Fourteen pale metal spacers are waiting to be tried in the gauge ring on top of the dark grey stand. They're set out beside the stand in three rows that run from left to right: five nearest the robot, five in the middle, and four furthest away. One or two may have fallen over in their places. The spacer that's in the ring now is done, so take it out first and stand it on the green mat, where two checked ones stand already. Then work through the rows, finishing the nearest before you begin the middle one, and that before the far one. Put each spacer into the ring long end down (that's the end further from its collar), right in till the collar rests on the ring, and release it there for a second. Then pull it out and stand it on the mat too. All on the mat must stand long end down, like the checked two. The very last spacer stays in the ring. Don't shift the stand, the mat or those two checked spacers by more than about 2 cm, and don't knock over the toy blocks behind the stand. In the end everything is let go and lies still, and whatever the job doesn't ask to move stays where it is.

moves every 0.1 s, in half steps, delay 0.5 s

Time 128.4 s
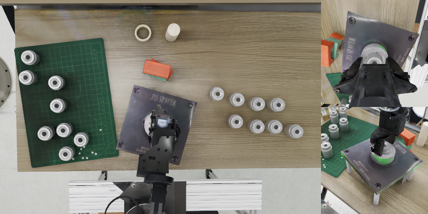C594 R511689232500600500500500600044

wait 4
R501500498499500502460
R501500498500500500460
R498500499502500501471
R500500500500500500472
R500498500500500500472
R499500502502500501472
R499480504506500499490
R502458511511500498490
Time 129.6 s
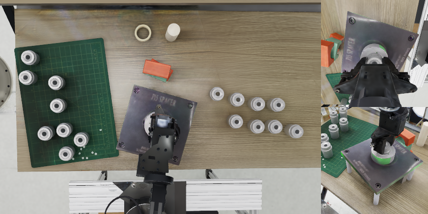C594 R511689232501600500500500600030

R500446507507500500490
R501434506506500499490
R490438507507500498490
R477448508507500500490
R452478507506496499490
R435504507506492499490
R425518505503488500490
R426526506502490501490
R426528506500490500490
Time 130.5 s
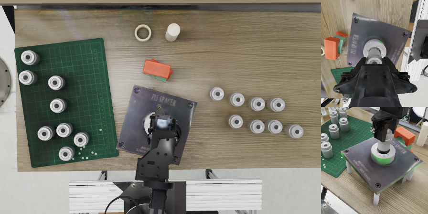C594 R510679232501600499501501600030

R428530504500490500490
R428532504500488500490
R428532504500490500490
R428534504500490500490
R428532504500490500490
